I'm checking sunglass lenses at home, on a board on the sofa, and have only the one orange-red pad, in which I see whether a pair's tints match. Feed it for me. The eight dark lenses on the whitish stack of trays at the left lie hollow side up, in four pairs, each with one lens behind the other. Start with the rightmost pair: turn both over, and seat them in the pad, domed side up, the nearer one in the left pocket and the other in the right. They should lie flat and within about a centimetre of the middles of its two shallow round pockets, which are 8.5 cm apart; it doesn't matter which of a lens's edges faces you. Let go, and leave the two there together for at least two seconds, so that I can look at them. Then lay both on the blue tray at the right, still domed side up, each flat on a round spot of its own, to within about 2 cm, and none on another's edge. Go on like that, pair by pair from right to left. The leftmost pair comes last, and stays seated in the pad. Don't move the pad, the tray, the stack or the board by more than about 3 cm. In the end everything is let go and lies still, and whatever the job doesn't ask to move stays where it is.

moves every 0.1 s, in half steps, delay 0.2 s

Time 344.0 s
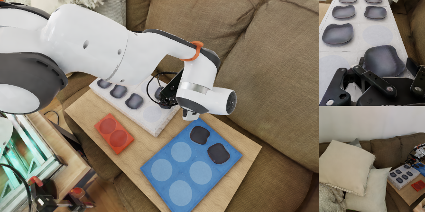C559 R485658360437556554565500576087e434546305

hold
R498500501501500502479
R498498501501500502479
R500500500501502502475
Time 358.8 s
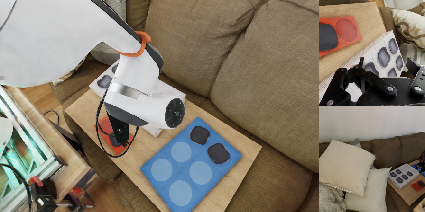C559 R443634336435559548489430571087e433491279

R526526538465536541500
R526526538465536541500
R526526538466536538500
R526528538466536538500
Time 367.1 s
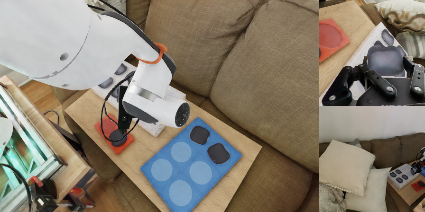C559 R443640346432549554510433573075e437502283

R449456475535472466490
R448460473535472466490
R448462473535472466490
R446466471535472466490
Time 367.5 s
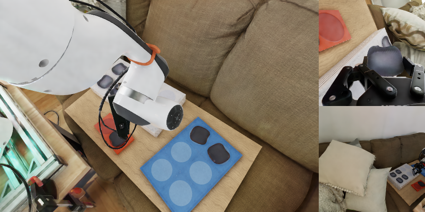C559 R438638344432549555487418556075e435499278

R445470472534470465490
R444474471534470465490
R442476472534470465490
R443476474534470465490
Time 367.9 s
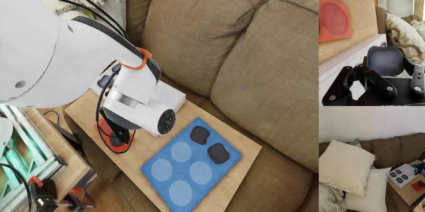C559 R433637341433550555466413537075e434497273

R445476472534472465490
R445476472534472465490
R445476472536470464490
R445476472536470464490
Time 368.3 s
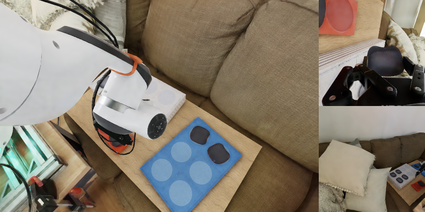C559 R427638338434550556448416515075e432497267

R444478475536470464490e473468460
R448482477536472464490e476472461
R449488479534470462490
R450494481533470463490
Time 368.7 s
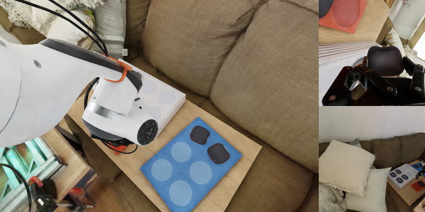C559 R423638335435551557436424494075e431497262

R454498483534470462490
R457504486536472464490
R459508489537472465490
R461512493537472465490
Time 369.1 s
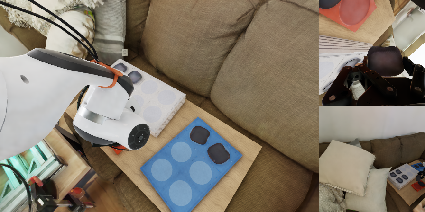C559 R419640332436553556426439472075e429498258

R463516496538472464490
R468522500538472464490
R472528502538472464490
R479532505537474465490
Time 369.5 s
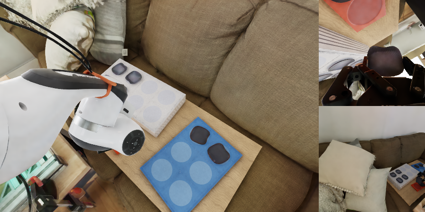C559 R415646330437554556423462449075e428504252

R487534506532478469490
R495532506528480474490
R496520505521486481490
R495516503518488483490
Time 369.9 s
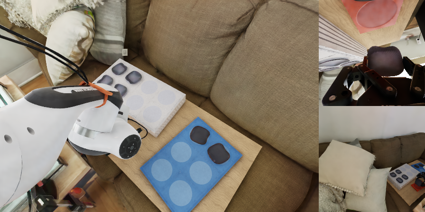C559 R414652330438554557425479438075e428509249

R494512499514490485490
R493512497514490485490
R493512497513490487490
R493508497511492488490
